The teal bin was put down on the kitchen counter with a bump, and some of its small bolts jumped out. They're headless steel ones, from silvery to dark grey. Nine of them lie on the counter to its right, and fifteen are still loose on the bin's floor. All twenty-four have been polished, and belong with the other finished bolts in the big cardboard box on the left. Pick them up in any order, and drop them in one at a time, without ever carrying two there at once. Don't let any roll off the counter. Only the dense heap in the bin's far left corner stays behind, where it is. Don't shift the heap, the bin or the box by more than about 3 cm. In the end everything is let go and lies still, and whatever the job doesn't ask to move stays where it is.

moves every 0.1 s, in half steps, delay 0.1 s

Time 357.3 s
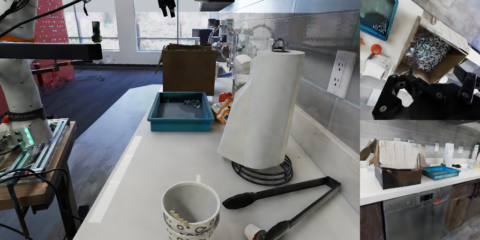C523 R489487572522596518454494589088e386452483

hold
hold
hold
hold
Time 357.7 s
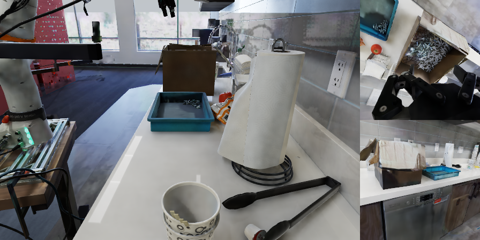C523 R489487572522596518454494589088e386452483

done
